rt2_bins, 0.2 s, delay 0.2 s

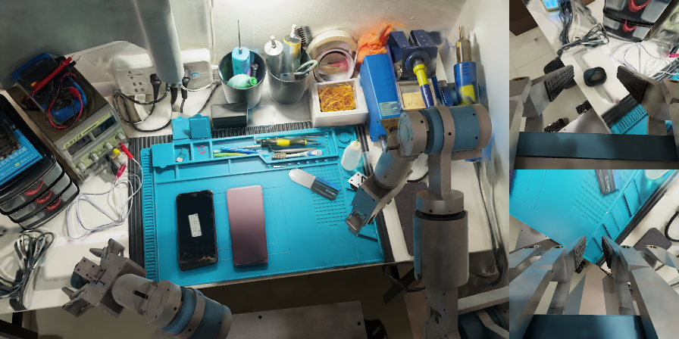R 362 -202 59, 0 0 -100, 58 -82 0, 28. L 325 330 67, 37 53 -76, 82 -57 0, 74. Camera 59 39 1000, 42 -5 -90, -11 -99 0

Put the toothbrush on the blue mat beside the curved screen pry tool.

0 150 144 127 129 124 157 179 128 128 128 128 128 128 48
